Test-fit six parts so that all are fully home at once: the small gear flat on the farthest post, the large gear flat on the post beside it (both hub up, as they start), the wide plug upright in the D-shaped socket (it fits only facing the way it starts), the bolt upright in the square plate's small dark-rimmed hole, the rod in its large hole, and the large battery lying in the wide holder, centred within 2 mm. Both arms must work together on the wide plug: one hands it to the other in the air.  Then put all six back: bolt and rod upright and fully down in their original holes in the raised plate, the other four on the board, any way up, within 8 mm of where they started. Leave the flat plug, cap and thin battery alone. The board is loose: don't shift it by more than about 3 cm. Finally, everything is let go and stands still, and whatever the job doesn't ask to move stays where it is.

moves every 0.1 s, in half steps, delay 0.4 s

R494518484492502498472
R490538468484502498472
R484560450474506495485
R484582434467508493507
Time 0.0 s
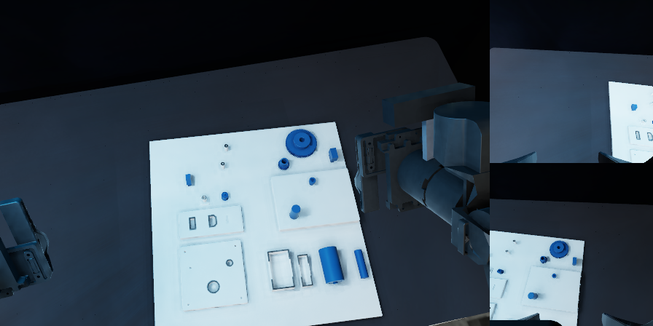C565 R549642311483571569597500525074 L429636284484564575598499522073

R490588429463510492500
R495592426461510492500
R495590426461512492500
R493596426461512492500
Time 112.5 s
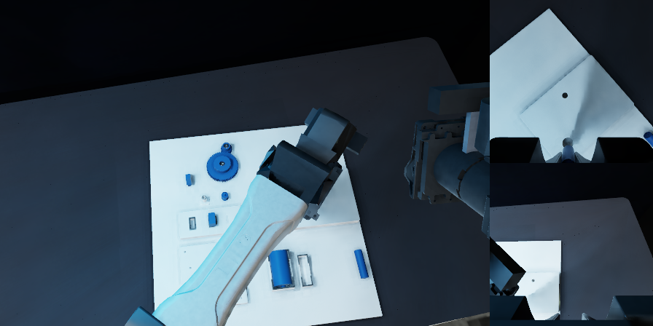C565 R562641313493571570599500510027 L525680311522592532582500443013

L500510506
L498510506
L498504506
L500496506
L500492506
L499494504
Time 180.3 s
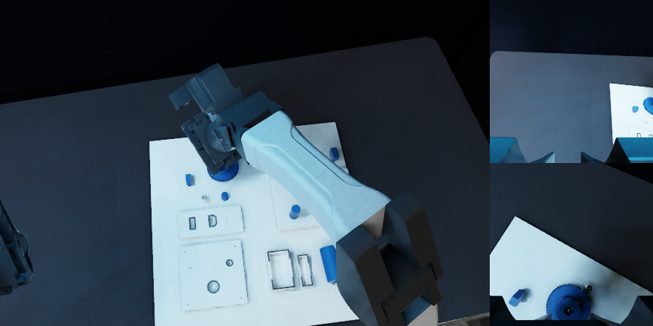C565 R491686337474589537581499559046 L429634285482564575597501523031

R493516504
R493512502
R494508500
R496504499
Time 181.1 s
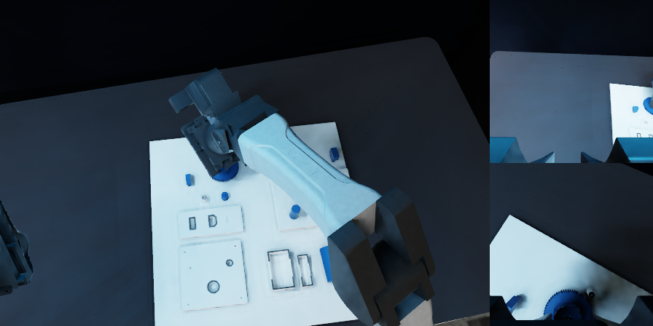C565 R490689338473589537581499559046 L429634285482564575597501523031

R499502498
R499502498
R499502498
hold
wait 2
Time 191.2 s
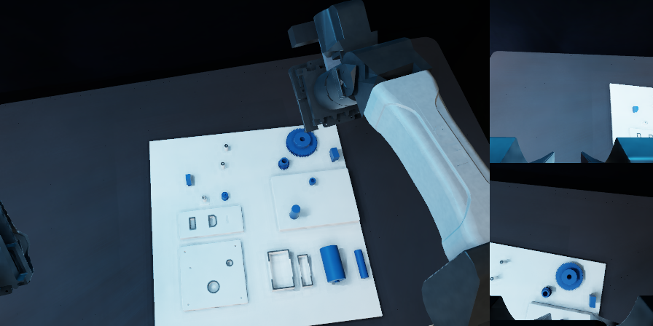C565 R533661342487589544595499530046 L429634285482564575597501523031

hold
hold
hold
hold
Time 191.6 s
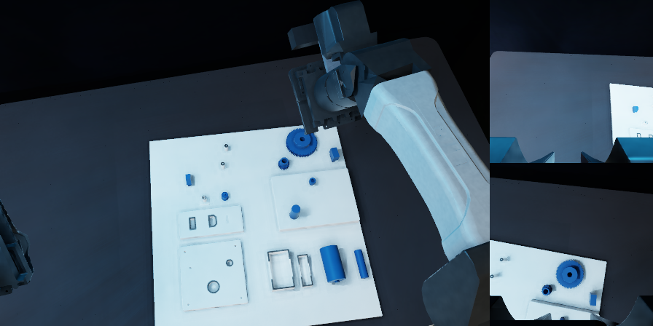C565 R533661342487589543595500530046 L429634285482564575597501523031

hold
hold
hold
hold
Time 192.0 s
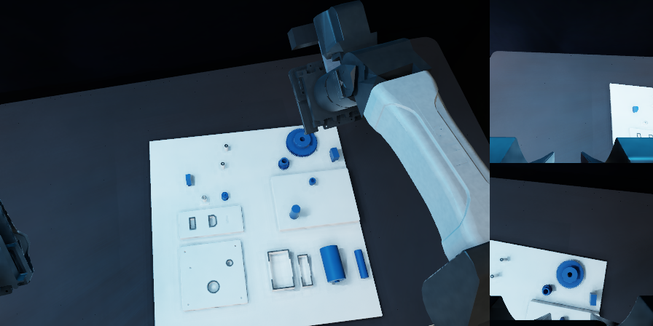C565 R533661342487589543595500530046 L429634285482564575597501523031

hold
hold
hold
hold
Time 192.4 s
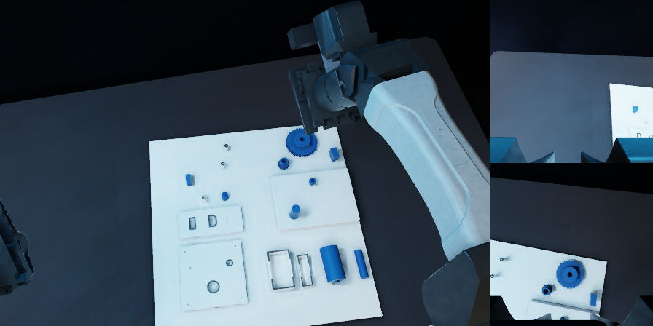C565 R533661342487589543595500530046 L429634285482564575597501523031

done
